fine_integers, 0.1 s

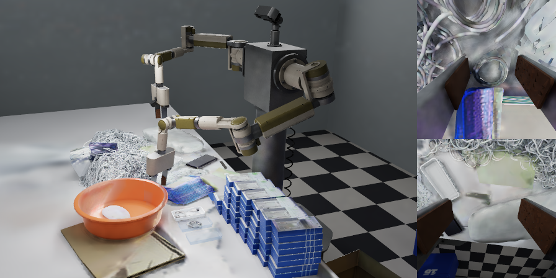R 440 -368 214, 0 1 -100, 14 -99 -1, 78. L 555 9 17, 8 -11 -99, -85 -53 -1, 55. Camera 948 1738 883, -32 -88 -34, -94 34 0
43995,-36780,21390,-31267,-2226,47,7773,55461,947,1731,26898,-14917,1932,5483

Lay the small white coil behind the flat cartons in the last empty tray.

44020,-36778,21363,-31267,-2245,50,7780,55461,947,1731,26898,-14917,1932,4941
